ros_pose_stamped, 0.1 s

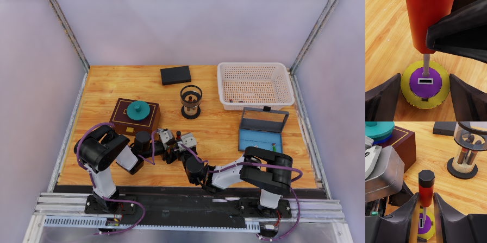R 242 33 135, 93 36 -4, 36 -93 3, 18. L 245 42 35, 37 -89 -28, -91 -40 8, 65. Camera -167 0 976, 50 3 -86, 2 -100 -2
right_pose: {position: {x: 0.2417, y: 0.0335, z: 0.1354}, orientation: {x: -0.706, y: -0.141, z: -0.684, w: 0.115}}
right_gripper: {position: 0.0177}
left_pose: {position: {x: 0.2454, y: 0.0424, z: 0.0351}, orientation: {x: 0.681, y: -0.417, z: 0.486, w: 0.354}}
left_gripper: {position: 0.0651}

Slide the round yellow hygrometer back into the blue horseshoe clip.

right_pose: {position: {x: 0.2463, y: 0.0157, z: 0.1660}, orientation: {x: -0.707, y: -0.163, z: -0.676, w: 0.129}}
right_gripper: {position: 0.0000}
left_pose: {position: {x: 0.2409, y: 0.0329, z: 0.0690}, orientation: {x: 0.674, y: -0.387, z: 0.487, w: 0.399}}
left_gripper: {position: 0.0246}
